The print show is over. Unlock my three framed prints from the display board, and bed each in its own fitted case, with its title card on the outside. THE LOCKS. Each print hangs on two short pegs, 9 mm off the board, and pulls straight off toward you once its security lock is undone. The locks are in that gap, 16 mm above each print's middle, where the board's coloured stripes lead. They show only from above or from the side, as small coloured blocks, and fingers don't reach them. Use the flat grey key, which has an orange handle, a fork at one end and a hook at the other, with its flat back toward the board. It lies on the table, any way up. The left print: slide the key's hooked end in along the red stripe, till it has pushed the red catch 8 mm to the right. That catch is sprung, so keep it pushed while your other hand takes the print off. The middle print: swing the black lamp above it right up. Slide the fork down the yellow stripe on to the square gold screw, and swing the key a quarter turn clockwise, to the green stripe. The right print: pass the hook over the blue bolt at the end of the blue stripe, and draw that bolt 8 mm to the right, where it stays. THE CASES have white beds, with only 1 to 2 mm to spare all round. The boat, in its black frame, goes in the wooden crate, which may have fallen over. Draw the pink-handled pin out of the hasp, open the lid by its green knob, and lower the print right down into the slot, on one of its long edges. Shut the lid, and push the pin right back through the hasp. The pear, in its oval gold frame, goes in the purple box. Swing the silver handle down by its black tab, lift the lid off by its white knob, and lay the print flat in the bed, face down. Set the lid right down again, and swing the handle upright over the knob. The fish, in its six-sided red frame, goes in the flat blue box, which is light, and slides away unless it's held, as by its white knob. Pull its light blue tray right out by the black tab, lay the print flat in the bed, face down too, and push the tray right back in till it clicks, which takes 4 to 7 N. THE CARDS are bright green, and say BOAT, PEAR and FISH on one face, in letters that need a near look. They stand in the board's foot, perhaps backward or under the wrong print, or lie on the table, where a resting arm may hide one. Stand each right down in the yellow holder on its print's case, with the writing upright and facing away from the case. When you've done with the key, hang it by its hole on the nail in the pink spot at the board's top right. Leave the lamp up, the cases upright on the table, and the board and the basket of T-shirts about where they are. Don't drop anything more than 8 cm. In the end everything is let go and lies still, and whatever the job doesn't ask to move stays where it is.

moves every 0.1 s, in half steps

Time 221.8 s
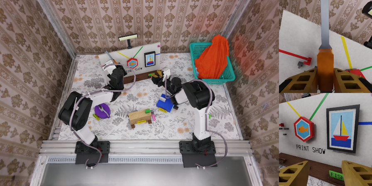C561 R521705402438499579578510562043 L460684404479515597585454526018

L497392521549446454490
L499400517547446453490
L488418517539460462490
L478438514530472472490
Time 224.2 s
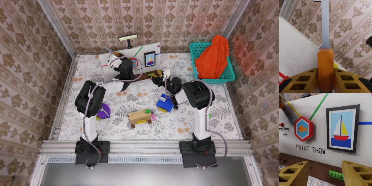C561 R521705402438500579578511562043 L460680417454505588567437539018

L492464527516504488490
L494464524516506488490
L496462520516506488490
L496462518516504488490
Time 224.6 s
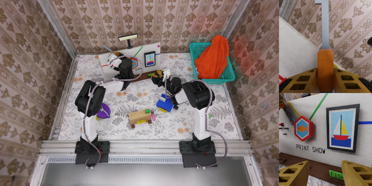C561 R521706402438500579578511562043 L460680418454505589568437539018

L495462517516504488490
L495462517516504488490
L494466513516502489490
L493470510515500491490
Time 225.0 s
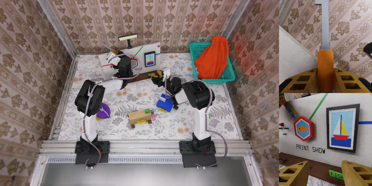C561 R521706402438500579578511562043 L459677421455502589565432534018

L500484500509500495490
L506496496
L507502494
L506504496
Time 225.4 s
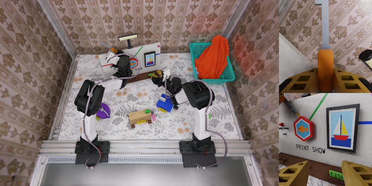C561 R521706402438500579578511562043 L458675421455500589564430532018

L503506497
L502506496
L502506496
L502506496
L501506498
L501506498
L501506498
L501506498
L501506498
L499506497
L499506497
L499506497
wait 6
L506504501507492505490
L513510501512482508490
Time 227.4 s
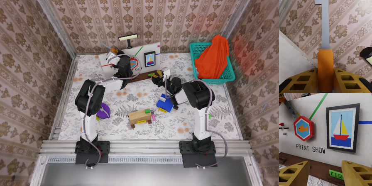C561 R521706402438500579578511562043 L459677421454500589565431533018

L522516501513482506490
L522506501513486501490
L518496499508494501490
L523502502
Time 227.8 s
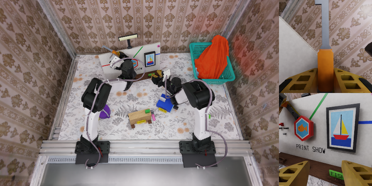C561 R521706402438500579578511562043 L460680420447494584563431535018

L529506504
L532510506
L530508507
L519496506
